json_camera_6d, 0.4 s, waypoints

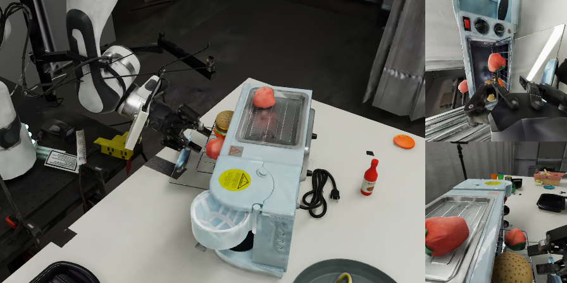R -25 0 1203, 87 48 6, -40 64 65, 61. Camera 860, -1 -78 -63
{"arm": {"position": [-0.025, 0.000, 1.203], "rotation": [-0.277, 0.593, -0.756, -0.401, 0.643, 0.652], "gripper": 0.061}}

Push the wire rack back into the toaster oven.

{"arm": {"position": [-0.016, -0.001, 1.206], "rotation": [-0.281, 0.607, -0.744, -0.384, 0.639, 0.666], "gripper": 0.062}}
